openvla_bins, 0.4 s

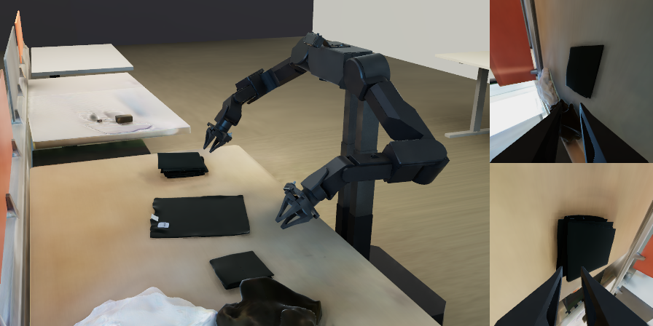R -147 -59 2249, -55 82 14, -77 -43 -48, 28. L 102 162 1526, -75 66 -12, 52 68 51, 27. Camera 802, 0 -94 -34

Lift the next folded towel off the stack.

114 147 136 129 127 131 77 128 128 128 128 128 128 70
